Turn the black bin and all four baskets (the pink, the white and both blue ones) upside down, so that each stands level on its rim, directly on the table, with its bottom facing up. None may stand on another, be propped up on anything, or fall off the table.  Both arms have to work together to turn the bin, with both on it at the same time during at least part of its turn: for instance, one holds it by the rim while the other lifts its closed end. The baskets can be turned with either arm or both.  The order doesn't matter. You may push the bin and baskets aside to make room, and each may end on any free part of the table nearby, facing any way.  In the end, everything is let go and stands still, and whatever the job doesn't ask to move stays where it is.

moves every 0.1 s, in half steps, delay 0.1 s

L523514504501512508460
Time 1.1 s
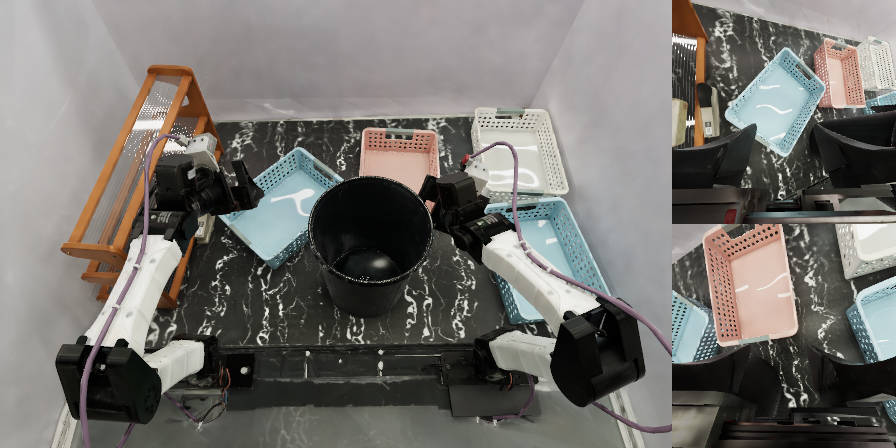C560 R556700377502565576593527475090 L449681379531553579592463488084

L548528507504524514460
L568544510505534519460
L573548513510540523482
L572544517514540526487
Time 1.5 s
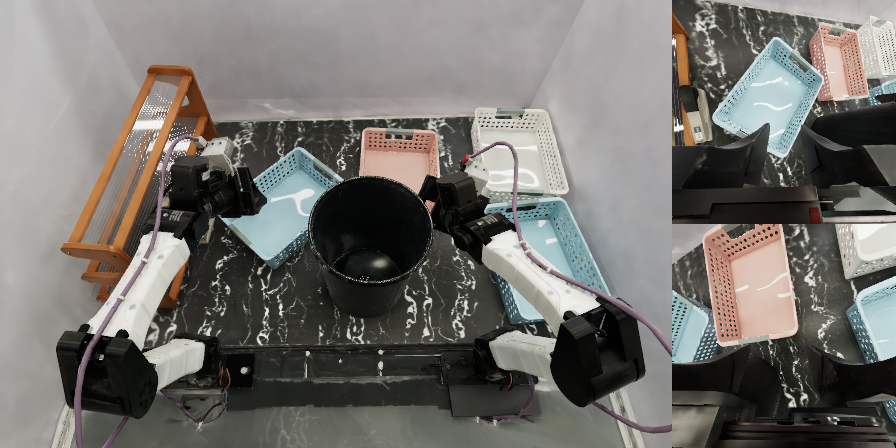C560 R556700377502565576593527475090 L458687378538557573592468477037

L570536521518540525500
L574536519520542525500
L574536519520542525500
L567536516520538523500
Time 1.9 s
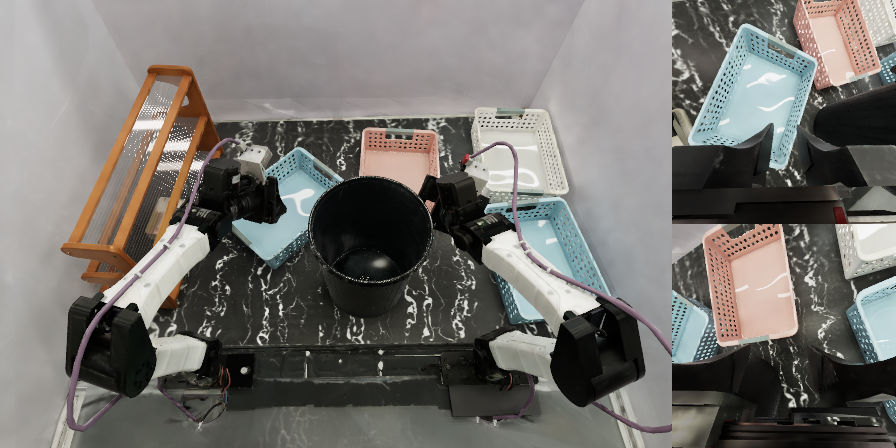C560 R556700377502565576593527475090 L469695379547559566588479456034

L561530515519534519500
L551524514519530517500
L532510513518520511500
L526508512516516510500
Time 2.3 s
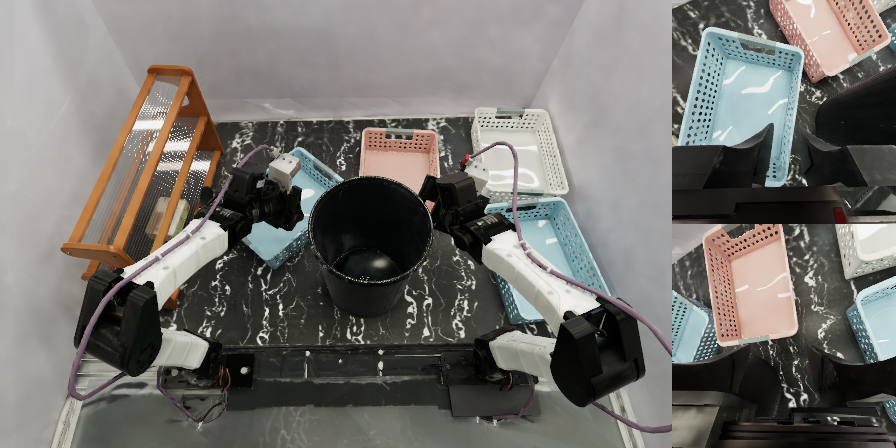C560 R556700377502565576593527475090 L478702379552561561581489442034

L524506510515514508500
L526508510513514508500
L526512508509514507500
L521510507509512507500
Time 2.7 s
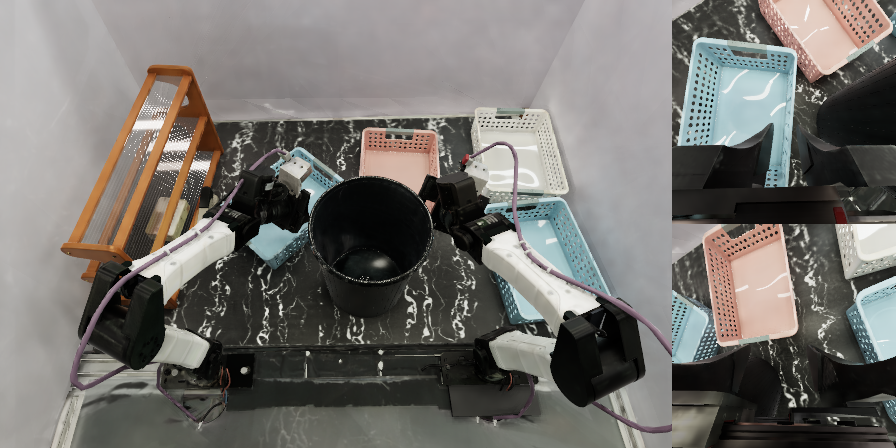C560 R556700377502565576593527475090 L481703379553560560578494437034

L519506507509512505500
L521504507509512505500
L522504509509512505500
L517502507509510503500
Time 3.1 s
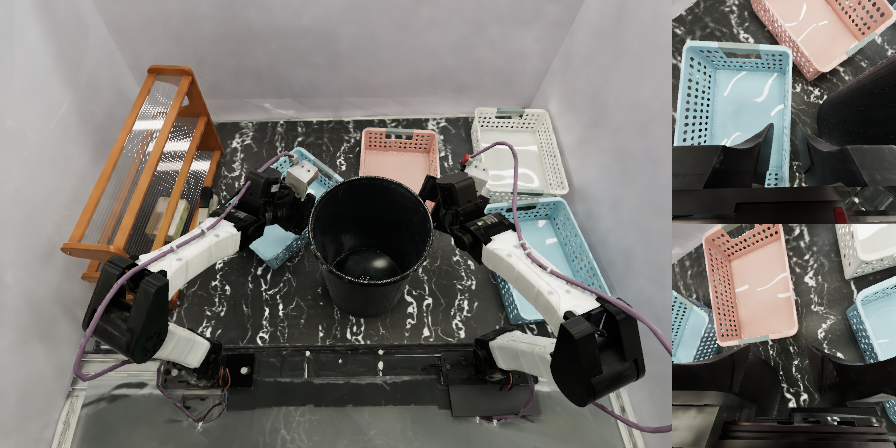C560 R556700377502565576593527475090 L483706379554562558575496434034

L513496508508508501500
L510490511508504501500
L507490509508504499500
L507490507508504499500
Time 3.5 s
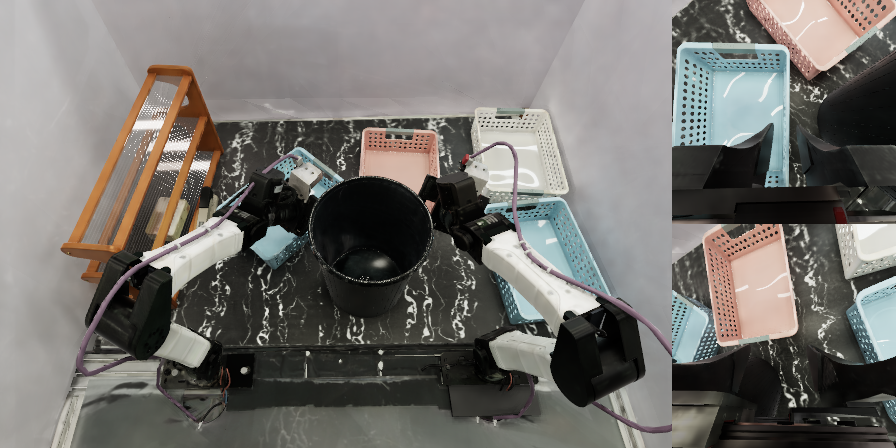C560 R556700377502565576593527475090 L484706379554561557574497433034

L507490509508504499500
L507492507506504499500
L507496503
L504498501
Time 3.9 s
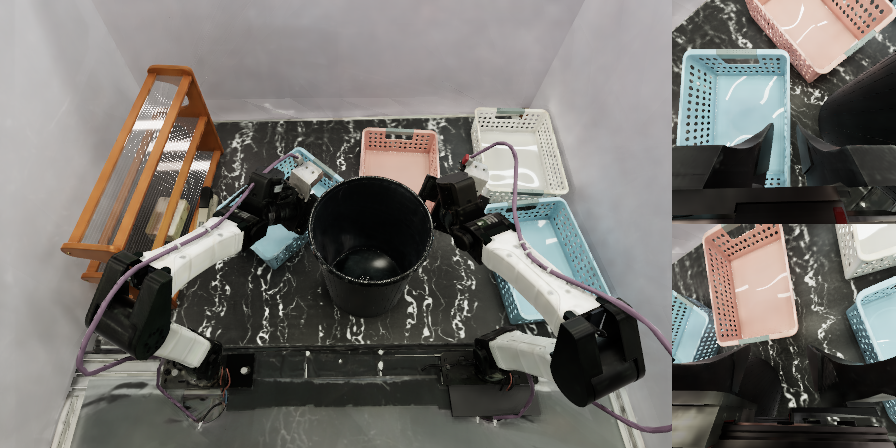C560 R556700377502565576593527475090 L484705380555560559573499432034

hold
hold
hold
L508522501498502500510
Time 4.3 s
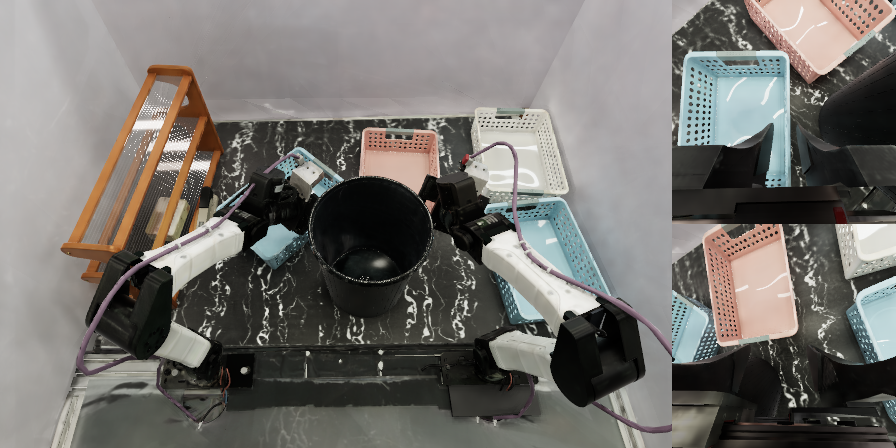C560 R556700377502565576593527475090 L484705381555560559573500432035

L515546504500502500510
L515544504500502500507
L512552502
L509540507
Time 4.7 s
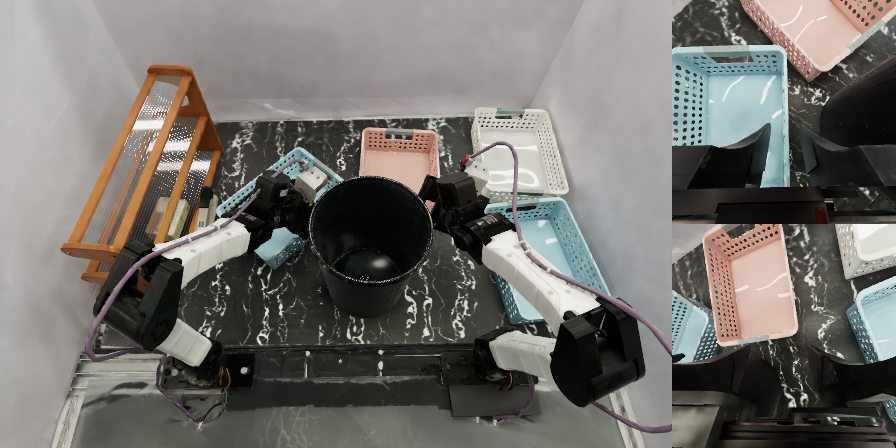C560 R556700377502565576593527475090 L486713381555561557572499431043

L510536511
L505528505
L505524505
L503518506
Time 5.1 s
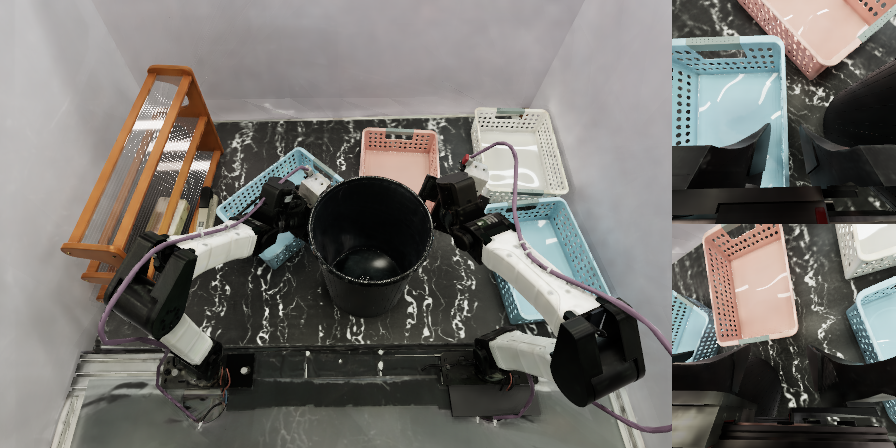C560 R556700377502565576593527475090 L488717382556560557571500430043

L501522506
L498526502
L498524500
L500522502
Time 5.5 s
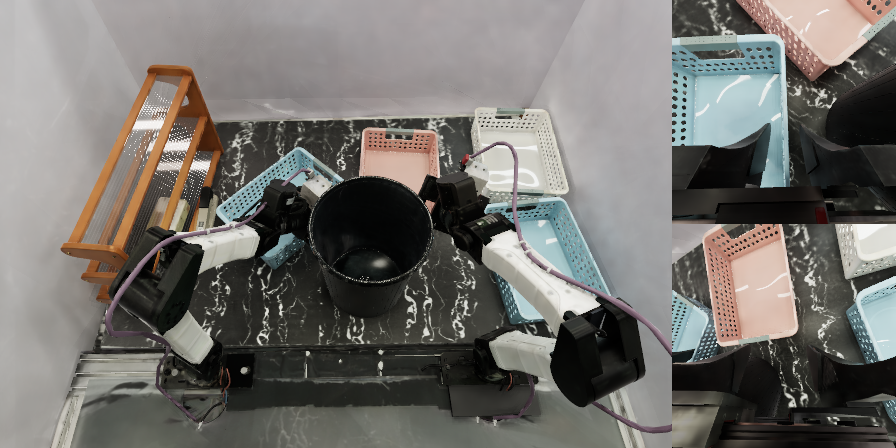C560 R556700377502565576593527475090 L488720383556559557571500430043

L500522502
L498518500
L496514499
L494508499
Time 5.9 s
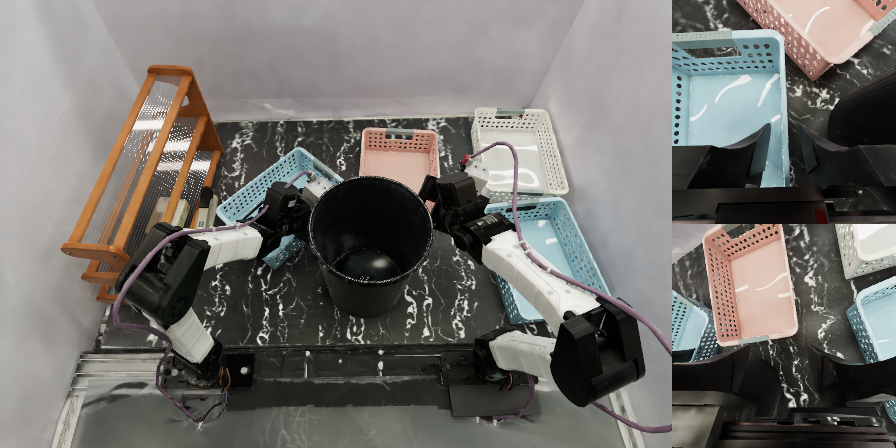C560 R556700377502565576593527475090 L489722383557559557571500430043

L496506499
L493508497
L493508497
L493508497
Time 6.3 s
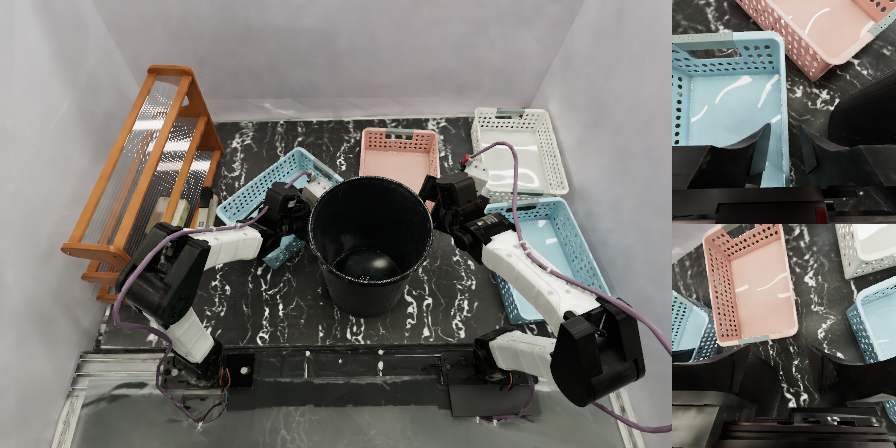C560 R556700377502565576593527475090 L489722383557559558571500430043

L496506499
L496504499
L498504498
L497504496
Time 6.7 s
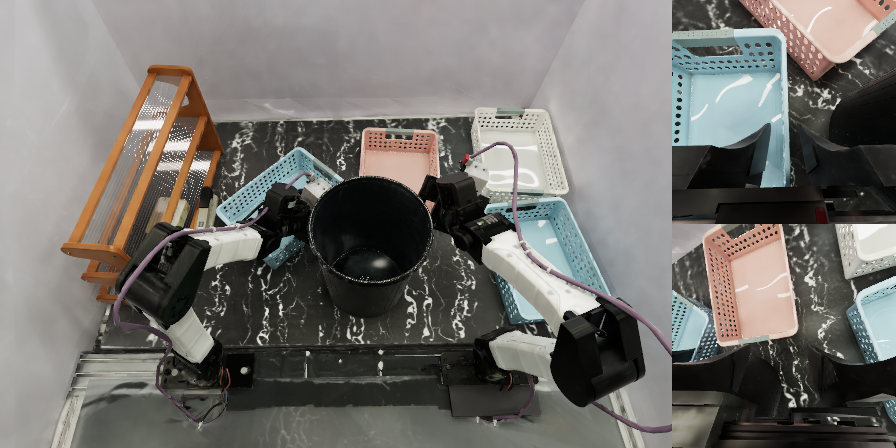C560 R556700377502565576593527475090 L489722383556559558572500431043

L497504496
L497504496
L499504496
L497504496
L497504496
L499504496
L499504496498500500460
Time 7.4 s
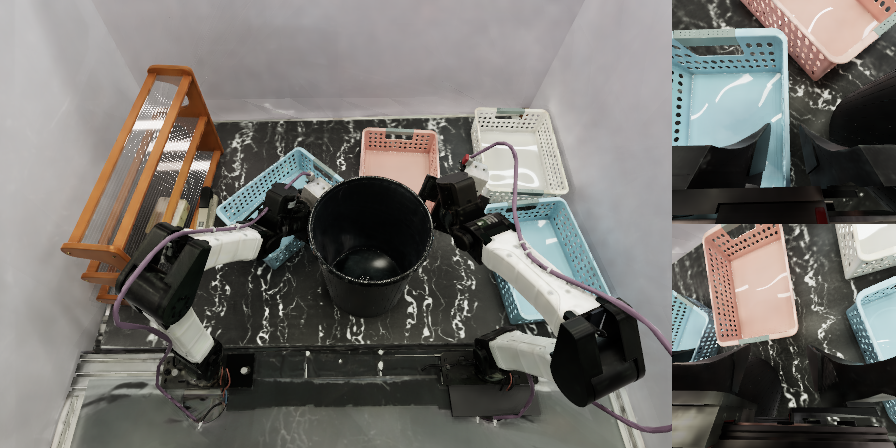C560 R556700377502565576593527475090 L489722383556559559572500431043

L499504496496500501460
L497504496498500500470
L499506494494500499493
L501506492494502499493
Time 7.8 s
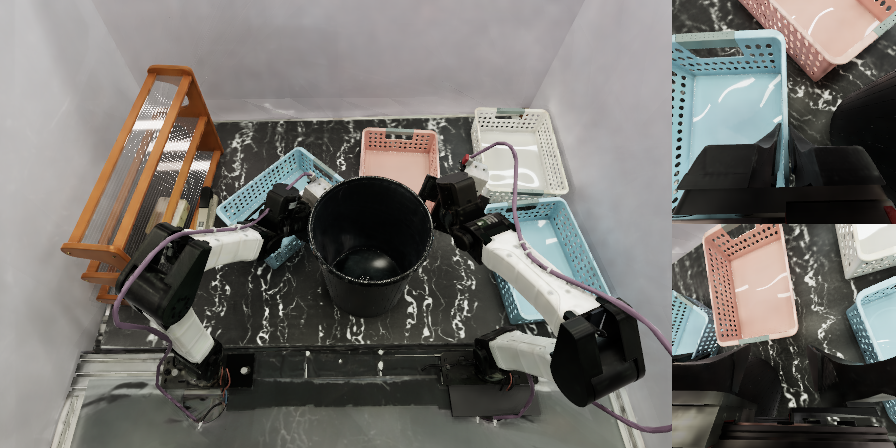C560 R556700377502565576593527475090 L489722383555558559572502431008

L501506494494500499493
L501464494494500499493
L501422494494500499493
L502390516495494495493
L502374538494486491494
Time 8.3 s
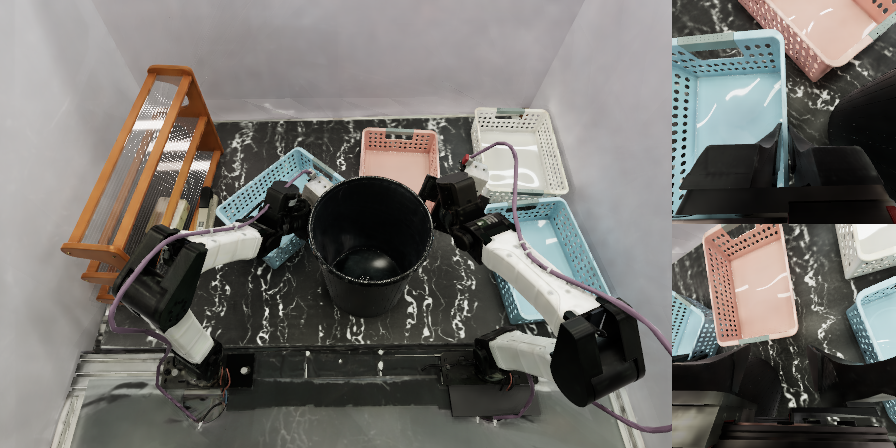C560 R556700377502565576593527475090 L489717382555561557573499431006

L505380570502478490495
L503384597510472488495
L506392613518468487495
L500418593519474491495
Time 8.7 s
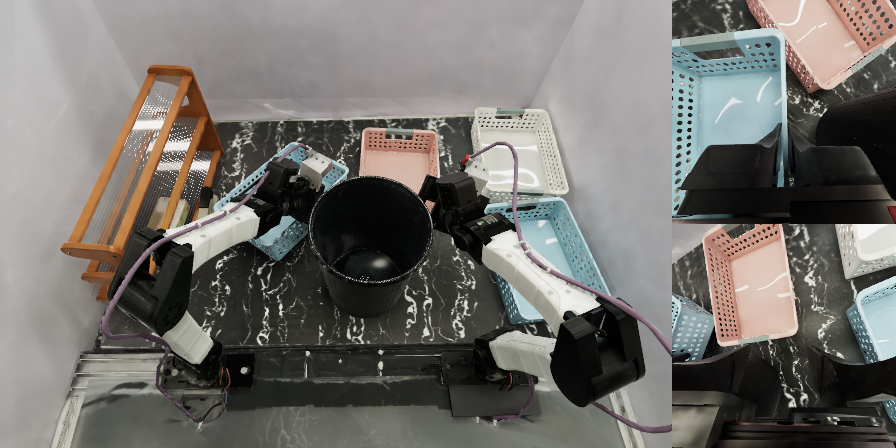C560 R556700377502565576593527475090 L490707389552563558579490440006

L499434599521470495495
L501440611524466496495
L506438627528462496495
L505440637530462499495
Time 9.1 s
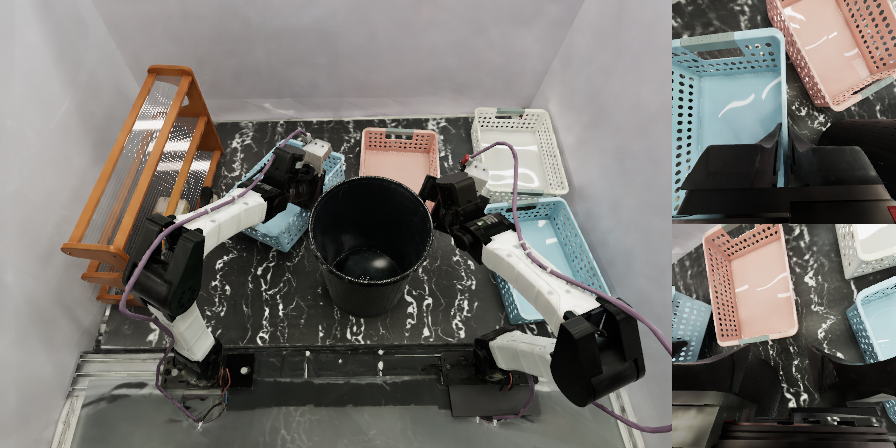C560 R556700377502565576593527475090 L491709398544566561586488451006

L501442637531462503495
L502442641531462507495
L514460617530464509495
L524474587526470510495
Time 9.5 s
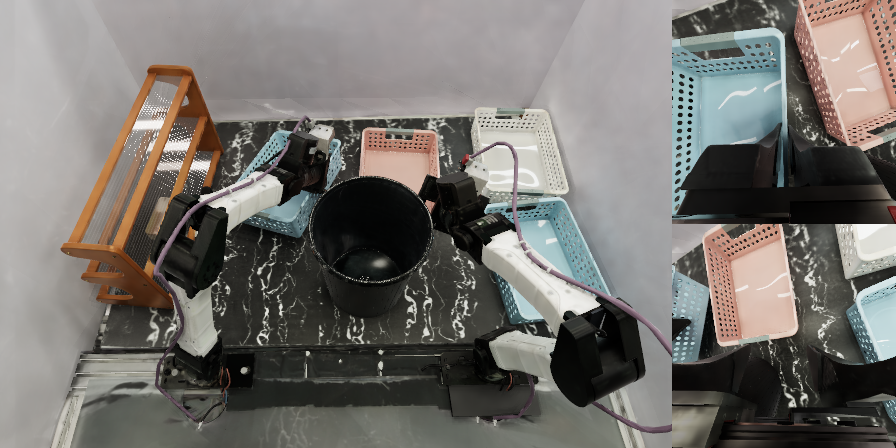C560 R556700377502565576593527475090 L492713414529566569594493467006

L530482562524474508495
L536482549521478507495
L527476544521482503495
L518478540518488499495
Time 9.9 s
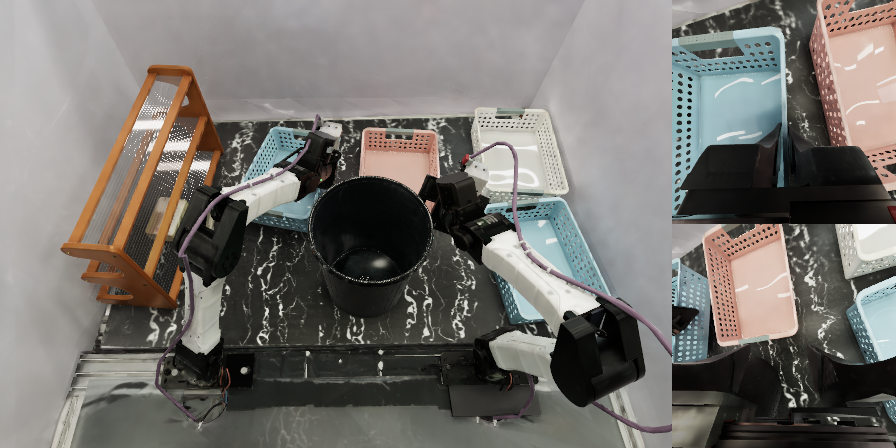C560 R556700377502565576593527475090 L495717417518566573597501475006

L512480535517492495495
L511482531515494496495
L511488529515496494495
L510492527514498496495
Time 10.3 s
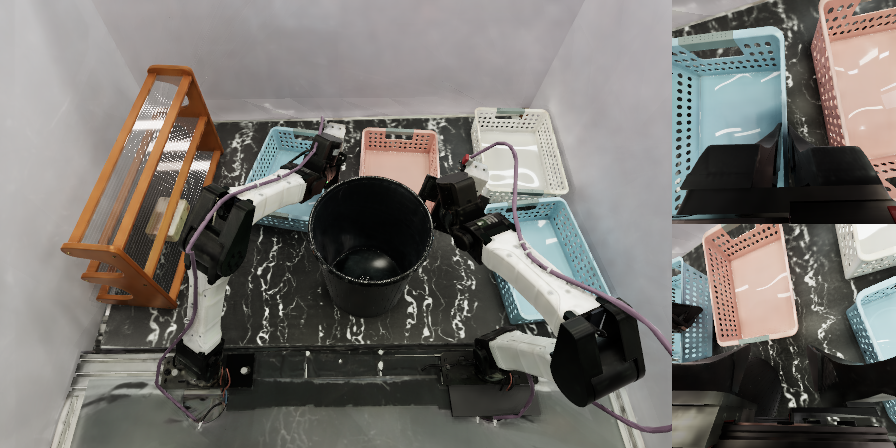C560 R556700377502565576593527475090 L496718418517564575597501476006

L510498523512498496495
L509502521512498496495
L507506517510500498495
L506502515510500498495
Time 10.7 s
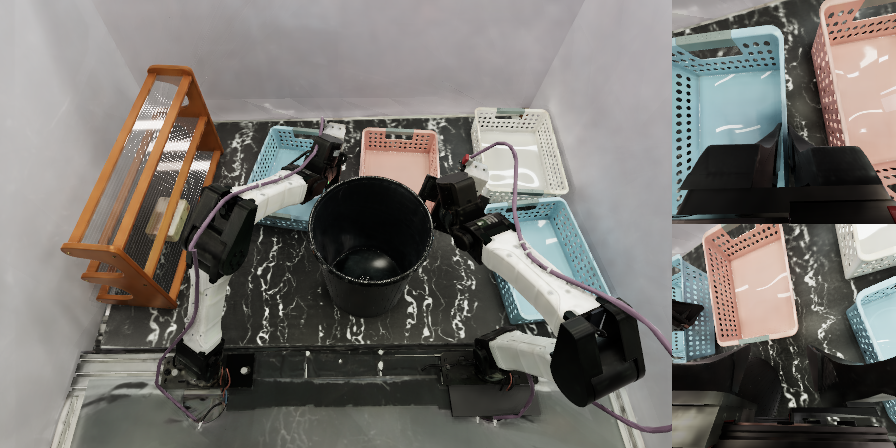C560 R556700377502565576593527475090 L496718419517563576597501477006

L506502515508500499495
L506500515508500499495
L506500515508500499495
L506500515508500499495
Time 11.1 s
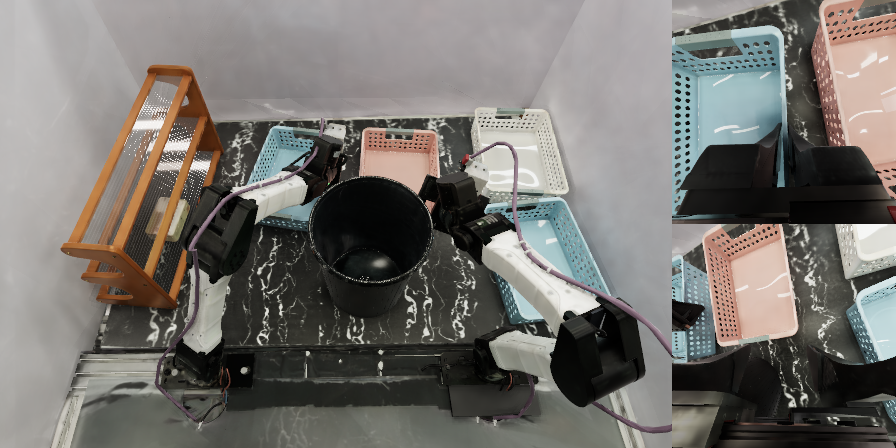C560 R556700377502565576593527475090 L496719419518562576597501477006

L506500515508500499495
L506498513508500499495
L504496512506500497494
L505492507
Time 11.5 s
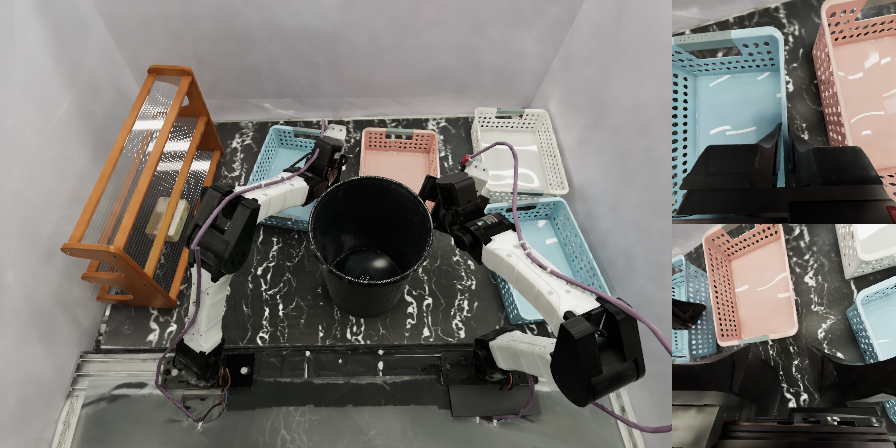C560 R556700377502565576593527475090 L496720420517561577597501478006

L505490505
L505490505
L503490506
L503490506
L505490505
L505490505
L503492506
L503492504
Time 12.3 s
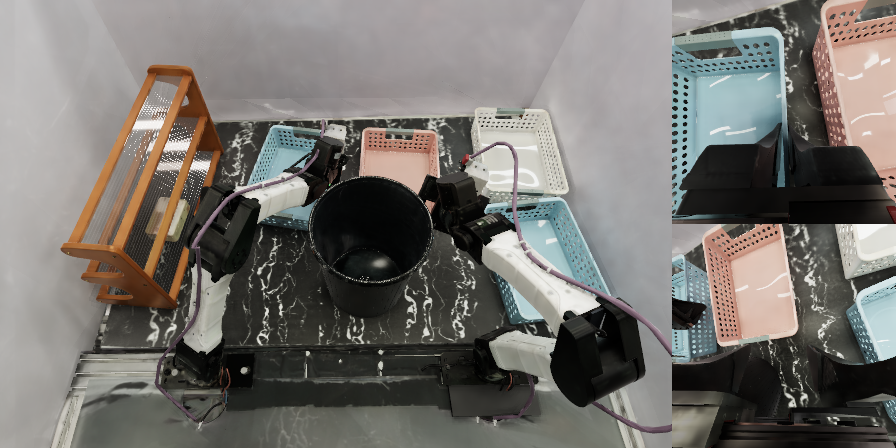C560 R556700377502565576593527475090 L497720421517560578597501478006

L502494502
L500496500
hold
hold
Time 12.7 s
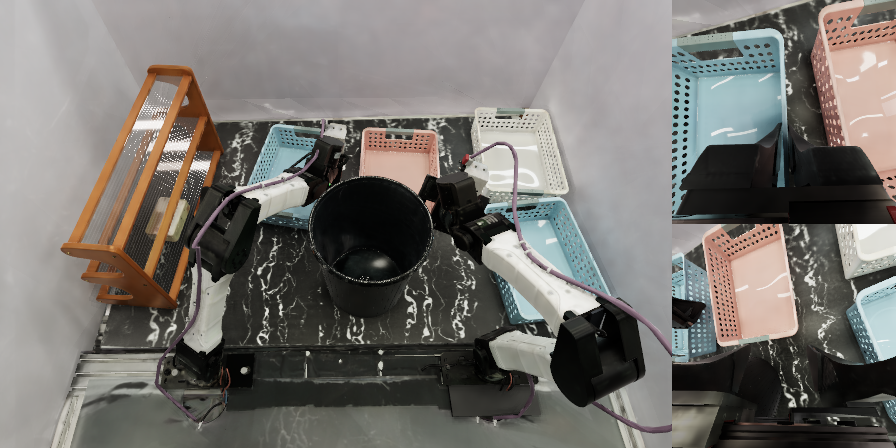C560 R556700377502565576593527475090 L497719421518560578597500477008

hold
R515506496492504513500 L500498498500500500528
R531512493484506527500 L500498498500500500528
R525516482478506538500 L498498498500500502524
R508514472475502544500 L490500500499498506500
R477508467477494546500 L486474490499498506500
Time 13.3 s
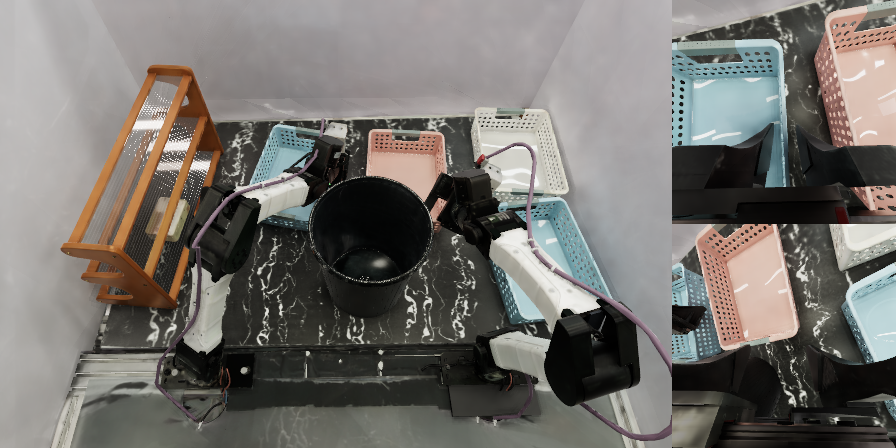C560 R561703375496572569587537467090 L499719421521559578597498476033

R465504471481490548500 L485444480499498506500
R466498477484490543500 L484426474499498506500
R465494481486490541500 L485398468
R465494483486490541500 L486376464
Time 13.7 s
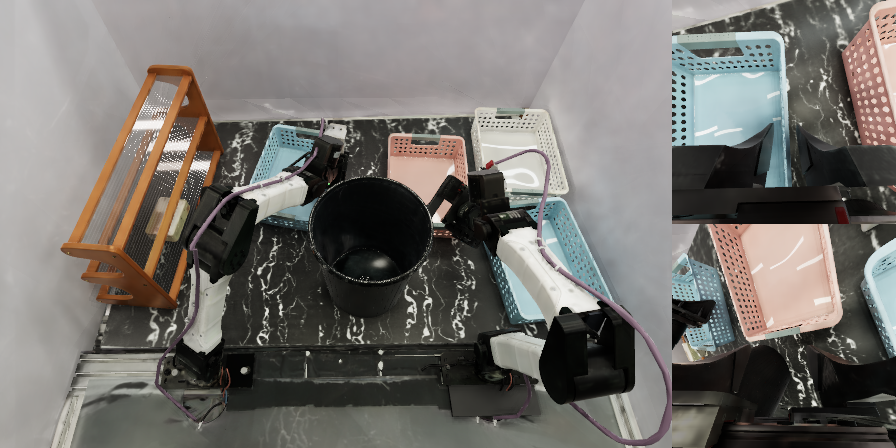C560 R558704373480575563579550466090 L497714418520562576597499476033

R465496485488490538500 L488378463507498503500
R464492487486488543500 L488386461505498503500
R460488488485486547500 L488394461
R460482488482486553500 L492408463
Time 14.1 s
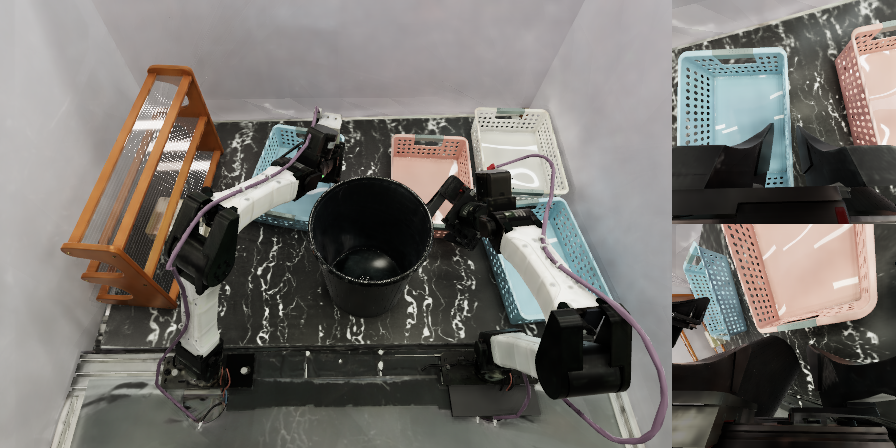C560 R555704371466574558572560465090 L495704414520561577597499476033

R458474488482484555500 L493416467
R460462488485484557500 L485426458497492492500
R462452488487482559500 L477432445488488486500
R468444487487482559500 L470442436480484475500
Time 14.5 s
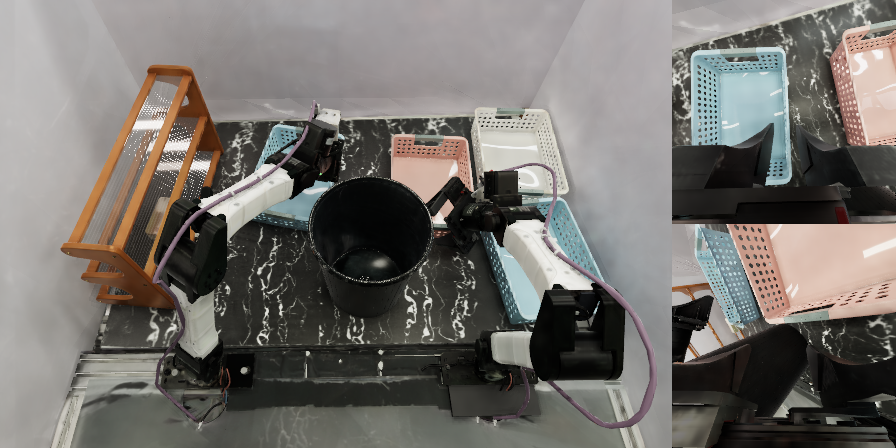C560 R551703369446569548557572461090 L494697409519563575597497478033

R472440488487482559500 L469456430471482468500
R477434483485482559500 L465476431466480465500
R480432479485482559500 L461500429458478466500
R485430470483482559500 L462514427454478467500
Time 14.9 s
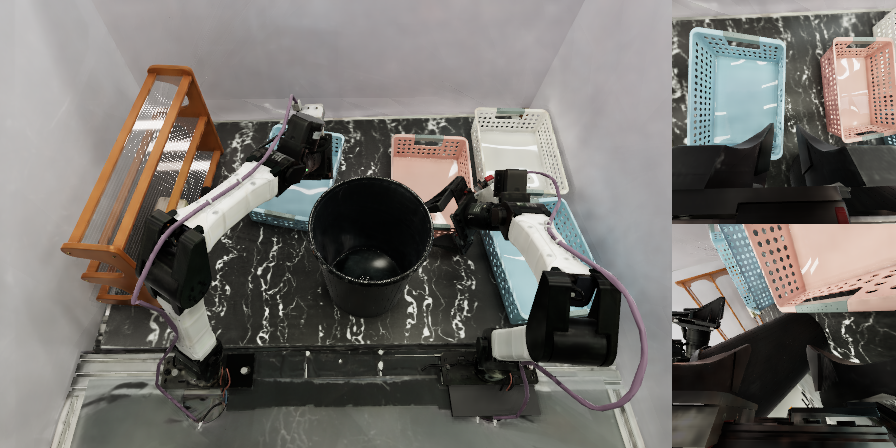C560 R548698367427556539538581456090 L489692401524569568597476490033

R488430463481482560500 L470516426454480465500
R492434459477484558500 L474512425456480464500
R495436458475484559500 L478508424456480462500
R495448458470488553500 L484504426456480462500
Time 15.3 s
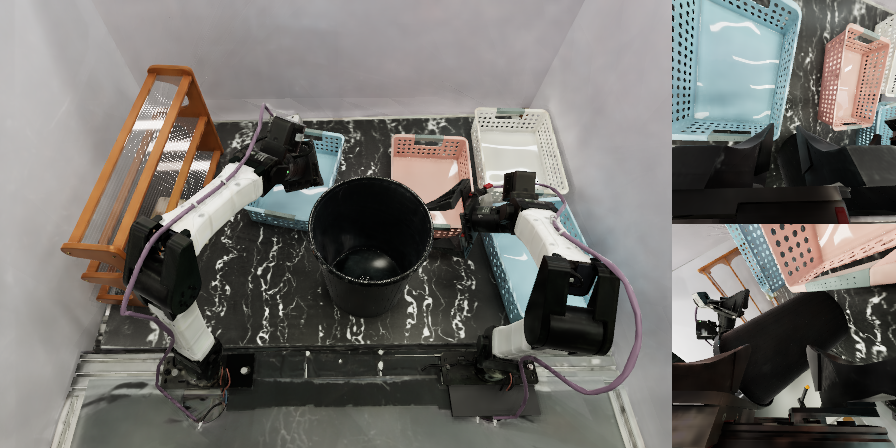C560 R548694362414542529521581446090 L485695393530577556591459508033

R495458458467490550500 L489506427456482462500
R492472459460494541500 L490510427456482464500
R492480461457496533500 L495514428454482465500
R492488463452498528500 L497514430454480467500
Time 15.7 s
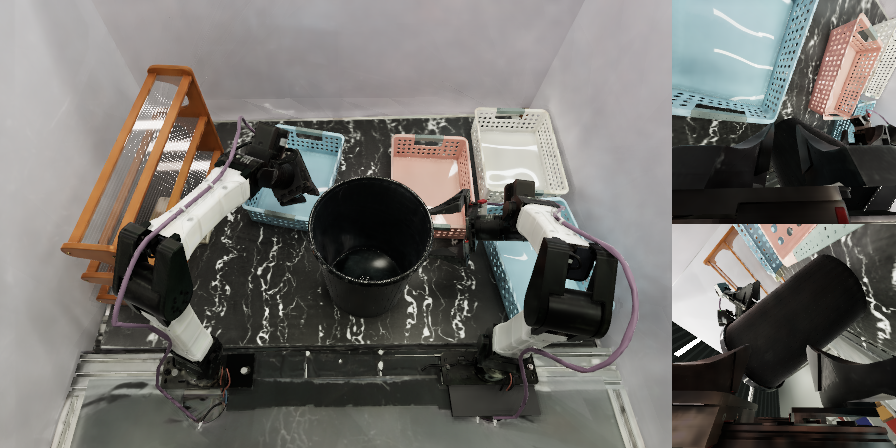C560 R547693357408533520512574434090 L484698385539581544581447526033

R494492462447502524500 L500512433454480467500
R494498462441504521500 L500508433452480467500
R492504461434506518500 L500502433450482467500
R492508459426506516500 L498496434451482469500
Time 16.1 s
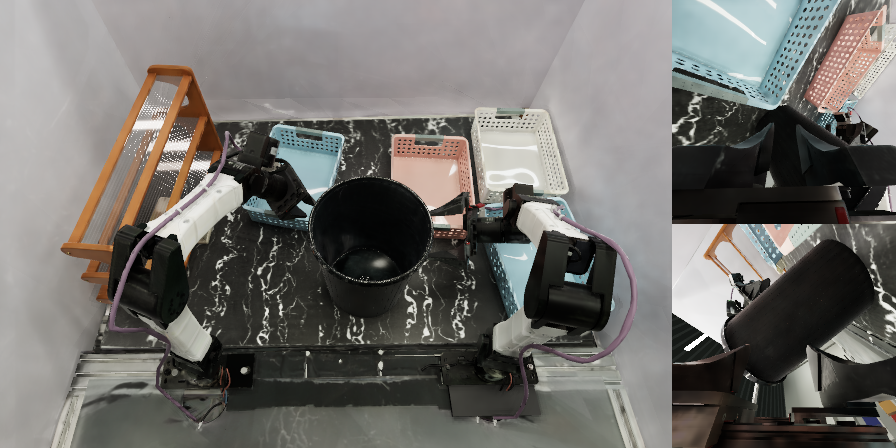C560 R548692357406530519510574433090 L483701379546582533570443544033

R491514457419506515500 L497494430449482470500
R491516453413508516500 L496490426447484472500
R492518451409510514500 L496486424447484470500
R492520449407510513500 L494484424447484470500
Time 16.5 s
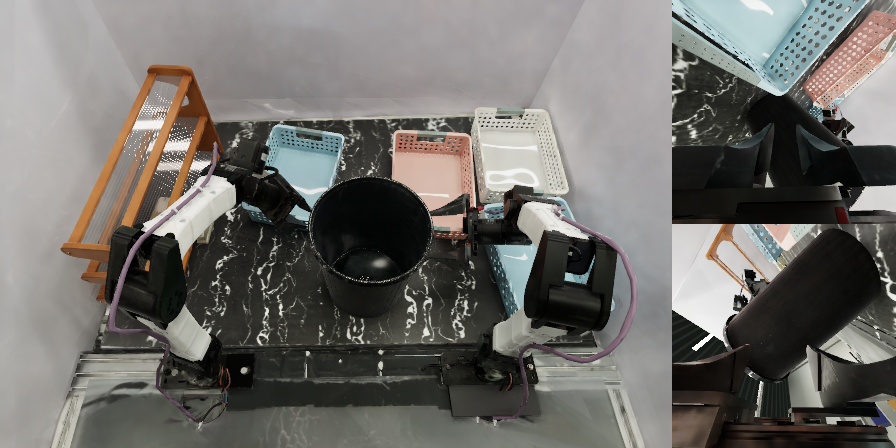C560 R548690356406528518507570429090 L483701373554581521557446562033

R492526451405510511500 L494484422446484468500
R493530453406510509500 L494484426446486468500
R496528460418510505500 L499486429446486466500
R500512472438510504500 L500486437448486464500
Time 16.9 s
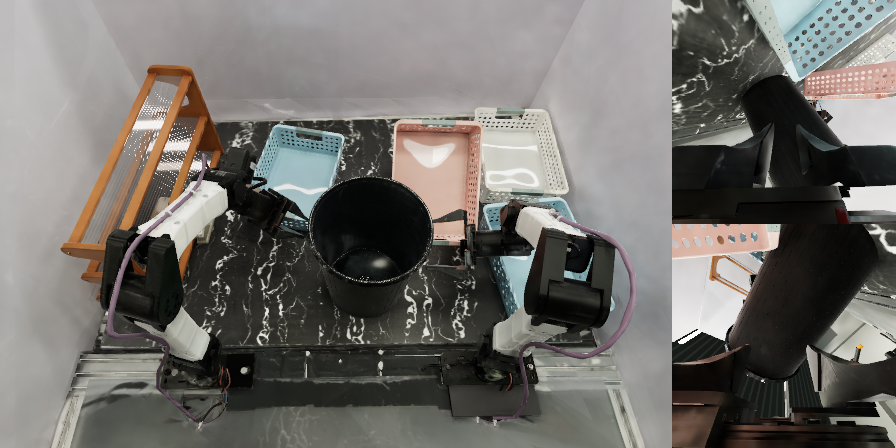C560 R546695349405530511502541409090 L481701366564576509543455578033

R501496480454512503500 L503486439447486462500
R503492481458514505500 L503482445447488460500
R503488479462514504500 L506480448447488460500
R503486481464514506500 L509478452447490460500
